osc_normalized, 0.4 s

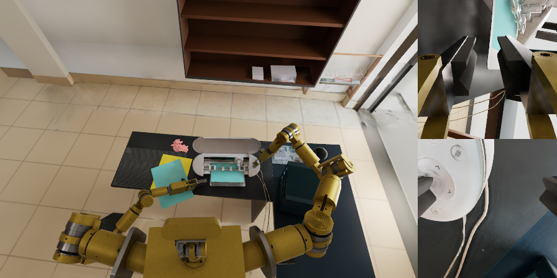R 518 -388 83, 14 9 -99, 52 -85 -1, 91. L 410 -22 47, 33 -88 -33, 11 -31 94, 20. Camera -137 -40 1335, 56 -1 -83, -2 -100 0

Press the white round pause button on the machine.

[0.008, 0.001, -0.005, -0.001, -0.001, 0.001, -0.99, -0.005, -0.002, -0.011, 0.003, 0.011, -0.006, 0.53]
